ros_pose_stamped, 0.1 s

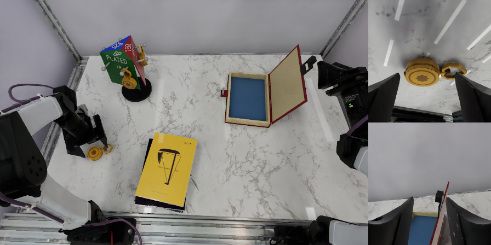R 417 -328 282, 96 13 26, 21 -93 -29, 47. L 257 396 23, 3 1 -100, 47 -88 0, 81. Camera -3 24 704, 48 7 -87, 5 -100 -5
right_pose: {position: {x: 0.4167, y: -0.3279, z: 0.2821}, orientation: {x: -0.604, y: 0.053, z: -0.776, w: 0.174}}
right_gripper: {position: 0.0468}
left_pose: {position: {x: 0.2572, y: 0.3957, z: 0.0233}, orientation: {x: -0.970, y: -0.241, z: -0.014, w: 0.003}}
left_gripper: {position: 0.0807}

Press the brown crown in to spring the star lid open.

right_pose: {position: {x: 0.4167, y: -0.3280, z: 0.2821}, orientation: {x: -0.604, y: 0.053, z: -0.776, w: 0.173}}
right_gripper: {position: 0.0455}
left_pose: {position: {x: 0.2503, y: 0.3945, z: 0.0130}, orientation: {x: -0.969, y: -0.245, z: 0.000, w: 0.001}}
left_gripper: {position: 0.0813}
